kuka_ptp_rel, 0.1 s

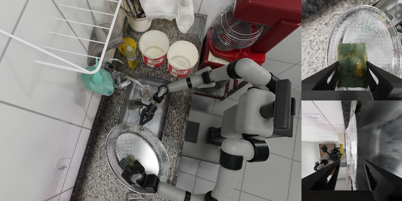R joints -16 8 -30 -68 93 42 -16, 504 111 17, 36 93 -10, -4 -9 -100, 64. L joints -13 63 -2 -108 25 54 -47, 504 365 79, 40 -29 -87, -57 -82 1, 64. Camera 401 246 1197, 7 -24 -97, -97 -22 -1

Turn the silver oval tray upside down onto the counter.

R: PTP_REL {A1 -0.05, A2 0.26, A3 0.13, A4 0.01, A5 0.02, A6 0.16, A7 -0.16}
R: GRIP(64.8)
L: PTP_REL {A1 -0.10, A2 -0.06, A3 -0.05, A4 0.06, A5 -0.08, A6 0.01, A7 -0.06}
L: GRIP(60.2)
